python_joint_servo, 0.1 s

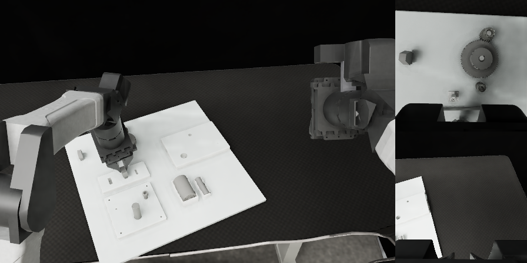R joints -1 72 72 -41 -1 0, 338 -254 228, 76 0 -65, -1 -100 -1, 23. L joints -14 120 93 -45 -9 -35, 428 145 36, 35 7 -94, 37 -93 6, 10. Camera -114 1 711, 69 -4 -72, -6 -100 0
right.servo_j([-0.018, 1.250, 1.262, -0.719, -0.016, -0.003])
right.gripper.move(0.023)
left.servo_j([-0.243, 2.086, 1.624, -0.780, -0.157, -0.603])
left.gripper.move(0.010)

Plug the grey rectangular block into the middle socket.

left.servo_j([-0.267, 2.081, 1.597, -0.753, -0.209, -0.613])
left.gripper.move(0.000)
